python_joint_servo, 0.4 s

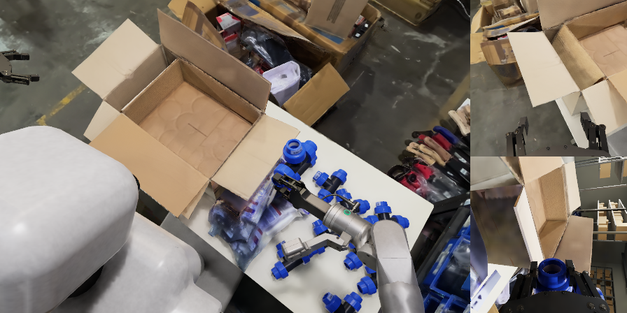R joints 85 90 -110 -109 -30 -51 -11, 322 -175 373, 18 92 -35, 19 32 93, 38. L joints 74 48 -85 -96 -46 21 -72, 256 551 419, 73 -37 -58, -46 -89 -1, 72. Camera 108 -176 1058, 30 18 -94, 50 -86 0
right.servo_j([1.478, 1.567, -1.919, -1.902, -0.526, -0.895, -0.194])
right.gripper.move(0.038)
left.servo_j([1.298, 0.840, -1.476, -1.680, -0.806, 0.375, -1.258])
left.gripper.move(0.072)

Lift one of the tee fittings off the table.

right.servo_j([1.371, 1.521, -1.681, -1.881, -0.424, -1.031, -0.416])
right.gripper.move(0.000)
